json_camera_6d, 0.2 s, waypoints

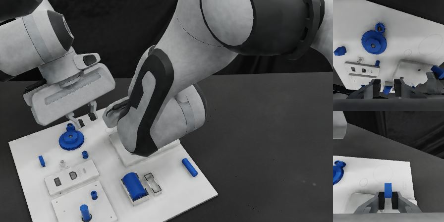R -73 4 920, -26 37 89, 82 -40 40, 11. L -191 20 851, 36 88 30, 75 -47 47, 23. Camera 706, 0 -71 -70
{"right": {"position": [-0.073, 0.004, 0.920], "rotation": [-0.508, -0.838, 0.202, 0.823, -0.402, 0.402], "gripper": 0.011}, "left": {"position": [-0.191, 0.020, 0.851], "rotation": [-0.553, -0.057, 0.831, 0.750, -0.467, 0.468], "gripper": 0.023}}

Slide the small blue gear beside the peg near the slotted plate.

{"right": {"position": [-0.102, 0.020, 0.882], "rotation": [-0.574, -0.787, 0.224, 0.780, -0.444, 0.440], "gripper": 0.006}, "left": {"position": [-0.177, 0.013, 0.844], "rotation": [-0.544, 0.035, 0.838, 0.726, -0.481, 0.492], "gripper": 0.024}}
